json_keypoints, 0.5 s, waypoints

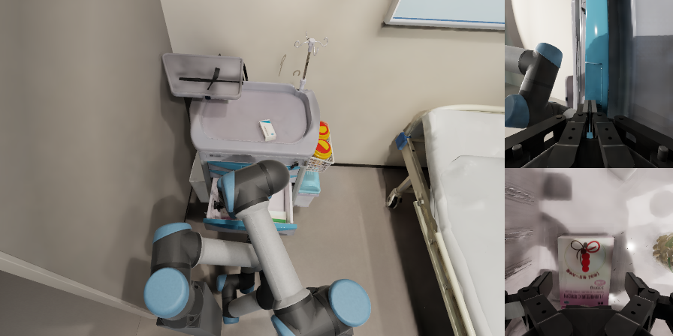R 511 158 -328, 1 0 -100, 12 -99 0, 85. L 375 30 -304, 82 0 58, 58 -1 -82, 1. Camera -119 31 1008, 57 0 -82, 4 -100 3
{"right": {"points": [510.3, 157.7, -207.9, 504.8, 209.5, -328.0, 517.1, 105.6, -327.8]}, "left": {"points": [276.5, 30.1, -372.6, 380.7, 29.9, -312.2, 368.4, 30.1, -294.8]}}

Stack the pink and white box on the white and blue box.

{"right": {"points": [507.8, 154.8, -214.7, 503.0, 206.8, -334.7, 514.3, 102.7, -334.6]}, "left": {"points": [276.5, 30.2, -372.8, 380.4, 30.0, -311.8, 368.8, 30.2, -295.4]}}
